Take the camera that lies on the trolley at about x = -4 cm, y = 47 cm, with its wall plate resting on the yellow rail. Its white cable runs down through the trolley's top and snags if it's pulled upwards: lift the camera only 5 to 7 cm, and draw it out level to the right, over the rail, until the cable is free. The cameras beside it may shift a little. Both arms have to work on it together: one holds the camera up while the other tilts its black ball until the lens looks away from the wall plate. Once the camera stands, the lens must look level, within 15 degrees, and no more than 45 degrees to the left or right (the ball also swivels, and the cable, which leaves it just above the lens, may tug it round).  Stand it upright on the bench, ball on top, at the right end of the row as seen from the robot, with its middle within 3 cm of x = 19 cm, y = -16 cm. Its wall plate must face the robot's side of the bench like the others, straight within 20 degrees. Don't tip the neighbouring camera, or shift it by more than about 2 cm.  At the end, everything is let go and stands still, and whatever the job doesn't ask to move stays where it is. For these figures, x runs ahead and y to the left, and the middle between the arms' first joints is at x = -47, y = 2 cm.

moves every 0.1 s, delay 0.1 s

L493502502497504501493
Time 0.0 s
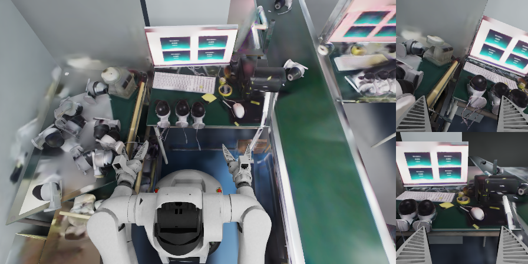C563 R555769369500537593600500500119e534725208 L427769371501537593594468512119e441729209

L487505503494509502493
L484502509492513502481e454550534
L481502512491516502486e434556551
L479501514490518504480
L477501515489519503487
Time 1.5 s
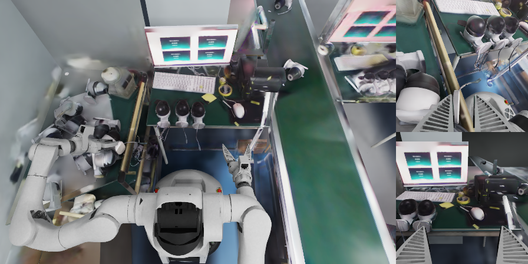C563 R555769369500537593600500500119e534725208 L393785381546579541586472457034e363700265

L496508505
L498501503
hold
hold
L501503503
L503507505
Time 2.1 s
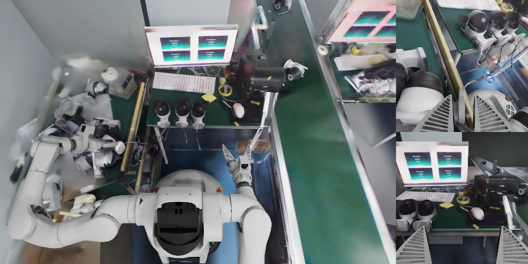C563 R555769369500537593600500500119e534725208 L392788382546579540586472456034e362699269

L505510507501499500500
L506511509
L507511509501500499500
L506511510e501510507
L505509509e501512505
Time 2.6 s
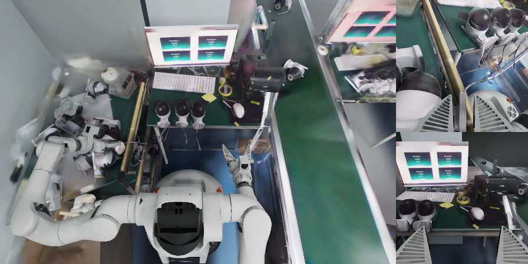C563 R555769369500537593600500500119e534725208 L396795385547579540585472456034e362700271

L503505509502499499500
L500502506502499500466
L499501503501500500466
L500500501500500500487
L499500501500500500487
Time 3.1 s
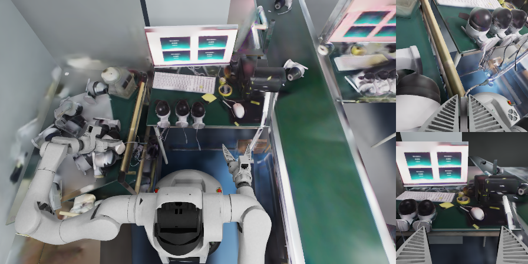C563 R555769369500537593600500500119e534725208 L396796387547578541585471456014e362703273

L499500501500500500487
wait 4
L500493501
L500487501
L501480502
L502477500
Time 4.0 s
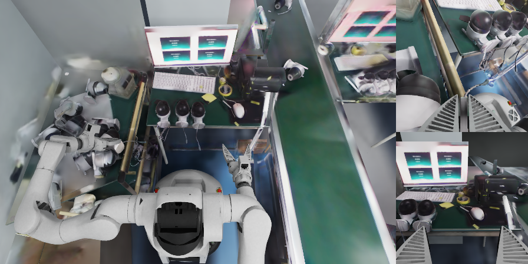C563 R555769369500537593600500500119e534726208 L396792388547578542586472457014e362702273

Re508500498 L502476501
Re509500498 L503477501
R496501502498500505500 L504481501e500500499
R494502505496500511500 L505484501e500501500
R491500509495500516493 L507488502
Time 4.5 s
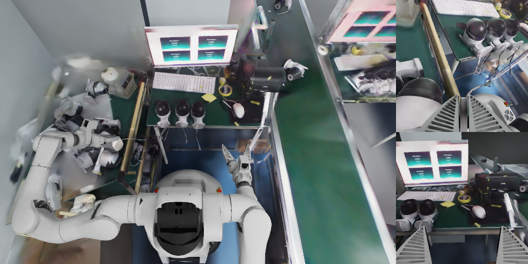C563 R554770370497540592600508500119e535731212 L396783388547578541586471457014e362701272

R488499512494501519493 L509491503
R486499514494501521492e496554548 L513495503
R485498515494500523500e497559563 L516498502
R486498515493500522493 L519499501
R485498516493500522495 L520499501
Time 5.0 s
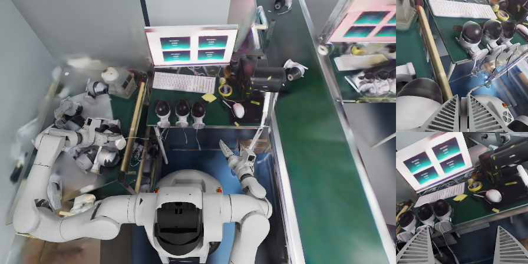C563 R549772374483547586591540496107e532750230 L402781389547578541586471457014e362701273

R482495517494500523493e526534557 L522498501
R485500514492500524495e540524537 L523498501e500496502
R481501509491500527493e545515518 L523498501e499493503
R479502506489500530500e547507503 L522500500
R475504500488500531494e542500490 L523500500
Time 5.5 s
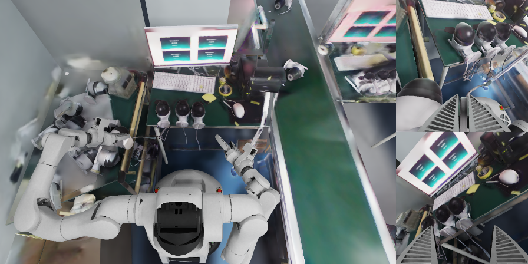C563 R539771379467546583573568492095e537762249 L412781389547578542586471457014e362702274

R472508495487500530500e531495482 L523498501
R476511492488501523495 L523498501
R474508491490500521500 L524498501
R472506491491500522494e503492484 L525498501e500491507
R472506491491500522500e502492483 L525497502e500490507
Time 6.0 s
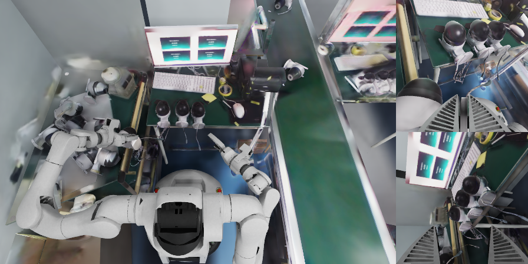C563 R524771377446538575533592478086e546761244 L424782389547578541586471457014e362702277

R472506490491500521495 L524500499
R472505491491500521500 L525500499
R472504492492500522494 L524497502
R473505492492500521500e494493489 L523497502
R478504493493500517500e497494490 L519497502
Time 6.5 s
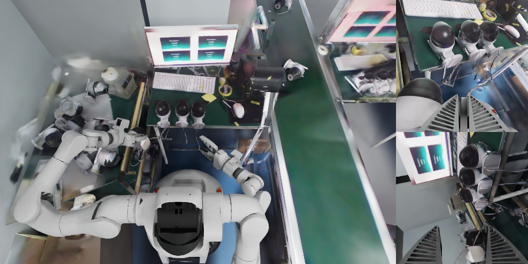C563 R508772374433522571492593464076e542758239 L437782389547578541585471457014e362699281

R483505493493500514500 L517497502e501506507
R491503495496500507500 L510498501e500510504
R498503497 L504492504
R499501498 L501496502
R499501499
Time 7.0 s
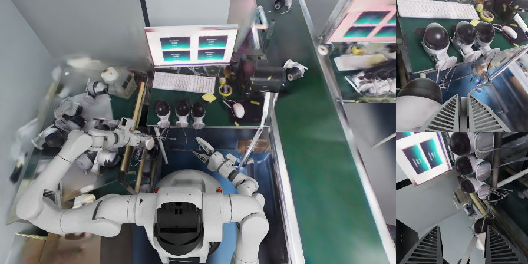C563 R504773372431517570481589459076e540757237 L441782389547578541585471457014e362700283

R499502499
R499502498
R499501498
R499501499
hold
hold
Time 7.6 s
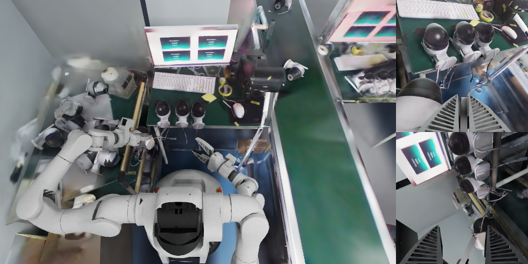C563 R503773372430518570482589459076e541757236 L441782389547578542585471456014e362701282

hold
L506500500502500500490
L511500499503500499490
L517500498505500497490
L520501497506499496490e503532485
L524502495507499495490e505536480
L526502494508499495490
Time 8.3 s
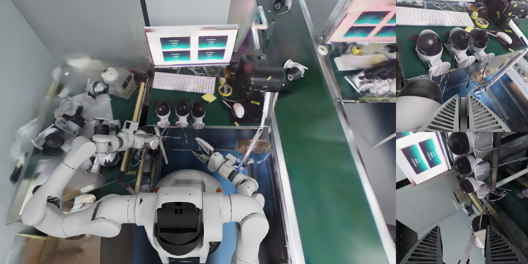C563 R503773372430518570482589459076e541757236 L449781388550572549585473454014e364710276

L528502491509499493490
L528502489510500492490
L529503487511500491490
L529503485511499490490
L529498484513499489490
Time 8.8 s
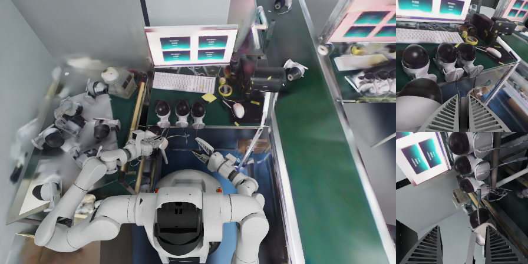C563 R503773372430518570482589459076e541757236 L460782386555556561582474450014e369723262

L527494486515499489490
L526488487517499488490
L524483488518499487490
L522481490520498487490
L521480492521498487490e534530480
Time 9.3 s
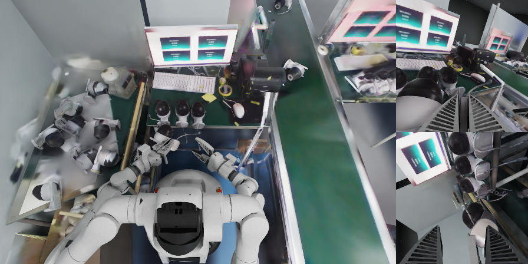C563 R503773372430518570482589459076e541757236 L475775379563520575577475442014e381734245

L522481496521498487490
L522482500522498487490
L522485504522498488490
L523488507521498489490
L521490508518498490490
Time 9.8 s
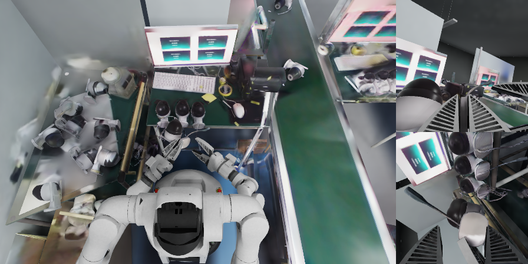C563 R503773372430518570482589459076e541757236 L487770378561479576574481435014e399751245

L517491507515498492490
L510493504509499496490
L505495501504500499490
L503498499
L503499497
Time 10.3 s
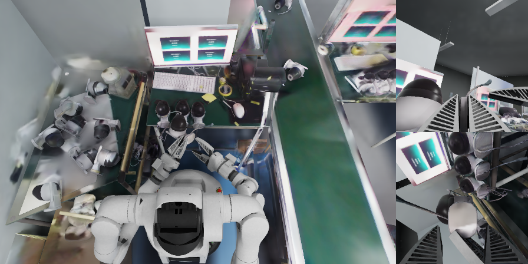C563 R503773372430518570482589459076e541757236 L490768380557465574574484435013e409760254

L504499497
L504499497
L503499498
hold
hold
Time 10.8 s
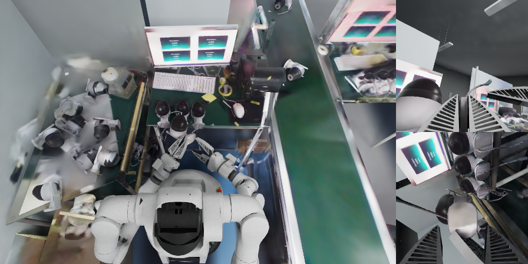C563 R503773372430518570482589459076e540757237 L491767379558465574574484434013e410761254

R495501504
R490502508
R487504513500502499500
R486504516
R487501516
R489502515
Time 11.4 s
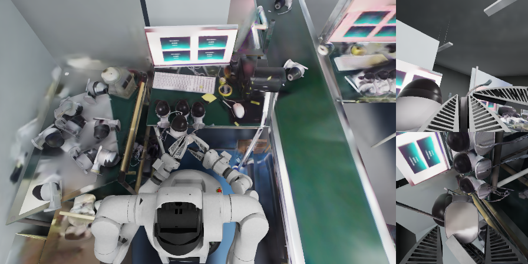C563 R497774377431518570482589459076e536758239 L491767379558465573574485434013e410761254

R491502512e501503505
R493502510e504502503
R498503505500501499460
R500502502500501500460
R501501501500500500460
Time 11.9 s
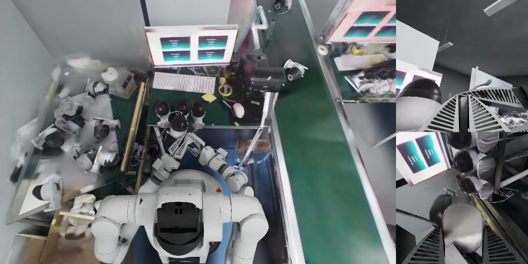C563 R493775381432518571482590459067e536759242 L491767379558465573574485434013e410761254

R501501501500500500460
R501501500500500500460
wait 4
L500501499500500500514
L500501499500500500512
L500500499500500500510
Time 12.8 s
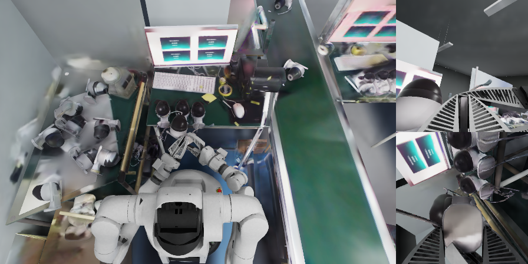C563 R493775381431518570482589459067e536759242 L491767379558464573574485434018e410761254

L499503501
L499503501
L499502501
L497497500
L494492499500501501500
R502501501503500499490 L493490501504502506500
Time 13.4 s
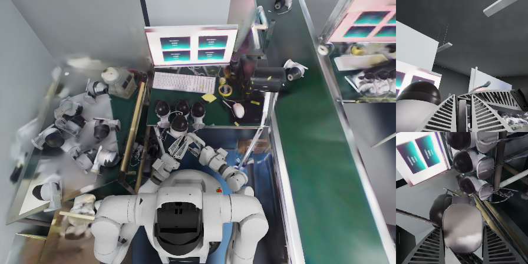C563 R493775381432518571482589459067e536759242 L491766379559465573573485434023e409760254

R503503502506500498490 L494491503507504510500
R504506503509498496490 L498493508513506516492
R505506504512498495490 L500496512517506521492
R505507505515498494490 L500496516520505523491
R505507504515497495490 L500496515521504524500
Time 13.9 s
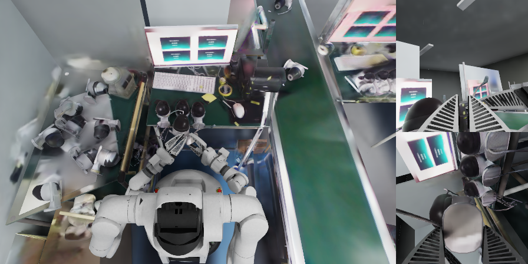C563 R497779383432511572490596476067e539761245 L490764382574470560566522428012e400758262

R505507504515497495490e514508513 L499495515521502525495
R506506505515497495490 L498494514520501525500
R505505504512498495490 L499493513517500523494
R505504504510498496490 L501494512515499522500
R503501503506499499490 L504498513509498520500
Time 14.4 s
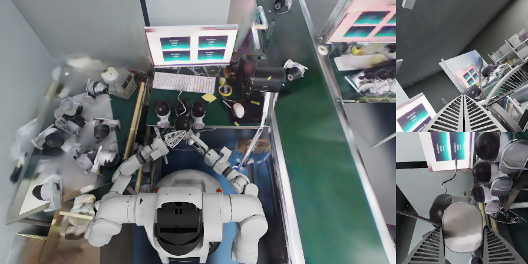C563 R499782384430502571499600497067e543763250 L491763388585486551547565440000e394756270

R501500503 L506499514505498518500e495497500
R499499502 L506501511502499515500
L505502509502499512500
L503500506502500506500
L500498503
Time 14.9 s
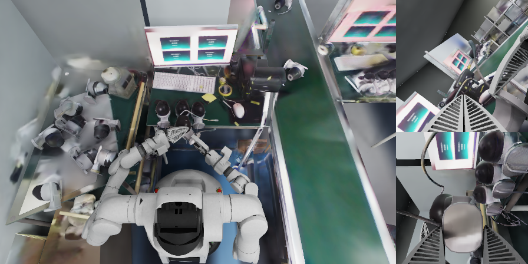C563 R500783385429500571500600500067e545764251 L494764393585505553528580447000e391755271

hold
hold
hold
hold
hold
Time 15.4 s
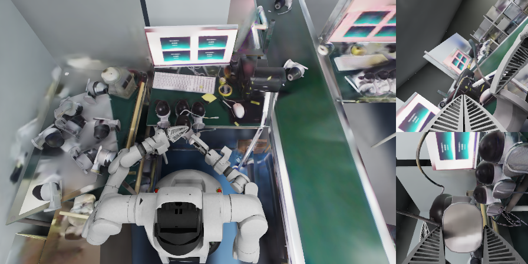C563 R500783385429499571500600500067e545764251 L493764394585505552528580447000e391755272

L499501500
L499501500
L500500501
hold
L498502502
L497503502
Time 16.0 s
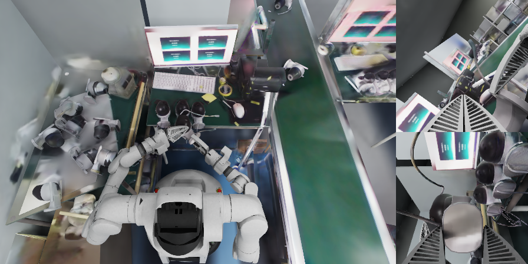C563 R500783385429499571500600500067e545764251 L493764394585505552528580447000e392755270

L499502505497493501500
L501501507494486501500
L501500507493482499500
L501500507494482498500
L500500507494482498500
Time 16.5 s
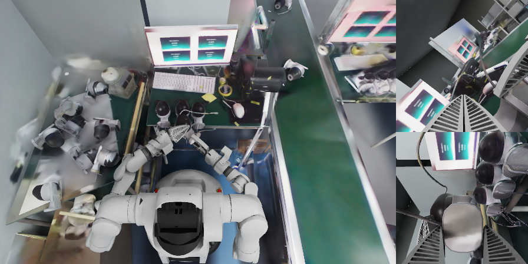C563 R500783385429500571500600500067e545764251 L495764396575509566536577448000e397757262

L499500508493482498500
L497500505496489498500
L495500505497490498500
L496501507496488499500
L496501507496488498500
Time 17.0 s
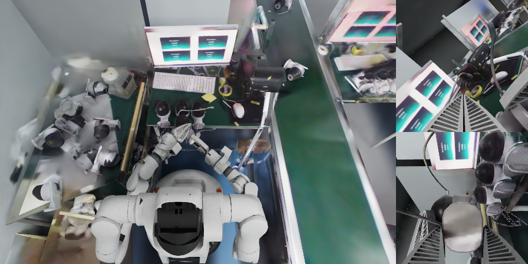C563 R500783385429500571500600500067e545764251 L496764399557514581551571452000e412760252

L494500507496487498500
L494501507496486498500
L493501507496488498500
L493501504498493499500
L494501503499497499500
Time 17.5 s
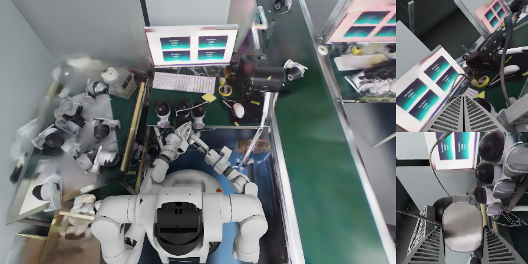C563 R500783385429500571500600500066e545764251 L496764401544517588560567457000e423762248

L494501502
L494502502
L500500500500500500500
hold
hold
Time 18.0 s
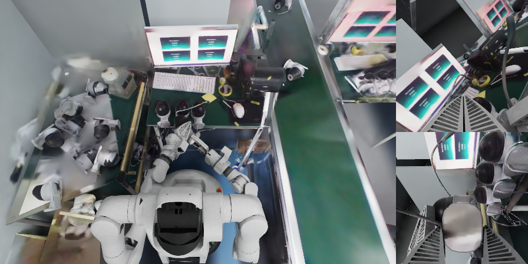C563 R500783385429499571500600500066e545764251 L496764401543517589561567457000e424762247

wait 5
L500497496
R501500501 L501493491
R508502505500504499490 L499489481
R515503510500507500490 L496488473
R526505518500513500490 L491490465
R535507524500517500490 L488490461
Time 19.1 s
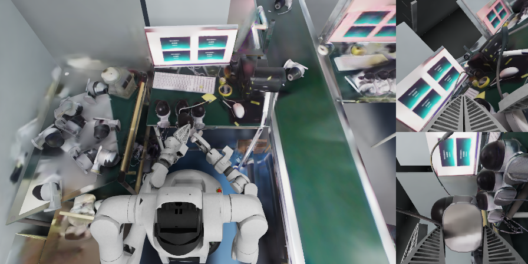C563 R506782390436499577500600501066e541763250 L494758391543517589561567458000e422757239

R544507530501521501490 L488492465
R547508532501523501490 L491494469
R547510533501523501490 L495497482
R544510533501522501490e481498507 L499500493
R535515534501519501490e488501513
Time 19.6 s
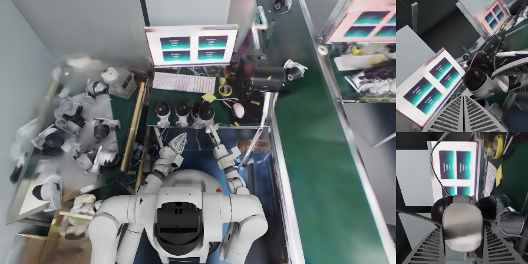C563 R526785404467496594500600504066e530762251 L490756380543518589561567457000e417748227

R528522533501517501490 L500498500
R515530533500513500490 L500498500
R505534533500511500490e496507531
R499536528500508500490e504508530
R502537523500506499490
